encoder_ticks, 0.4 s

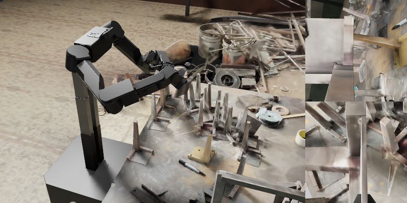R joints -76 34 58 -73 -94 20 74, 562 -108 351, 17 68 -72, 84 -48 -25, 4. L joints 34 -25 -25 115 -27 -51 0, 452 35 291, 55 -81 -18, -29 2 -96, 56. Camera 923 -1520 1234, -29 77 -56, 94 35 0
1186,2430,2711,1223,976,2279,2888,4,2430,1759,1759,3356,1741,1469,2045,56

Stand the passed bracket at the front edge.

1186,2432,2712,1219,976,2270,2885,0,2434,1762,1757,3354,1739,1475,2051,0
